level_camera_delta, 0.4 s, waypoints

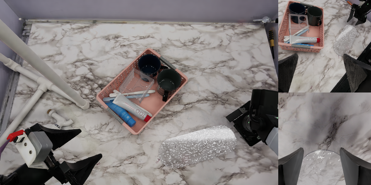R 370 726 124, 30 93 23, 56 2 -83, 69. L -132 484 42, 72 20 66, 69 -27 -67, 86. Camera 756, 0 94 34, 100 0 0

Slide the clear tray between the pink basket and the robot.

R498520494498501500501 L500500500500500500500
